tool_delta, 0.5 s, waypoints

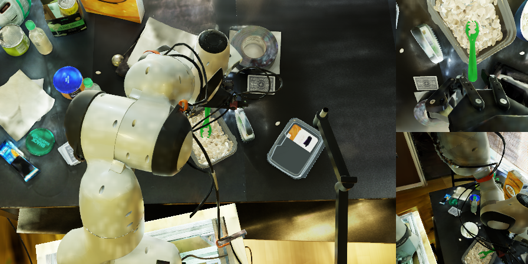R 30 1355 532, 0 100 0, -100 0 9, 41. Camera 1450, 0 96 29, 100 0 0

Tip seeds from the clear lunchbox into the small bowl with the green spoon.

R499499511500500500501
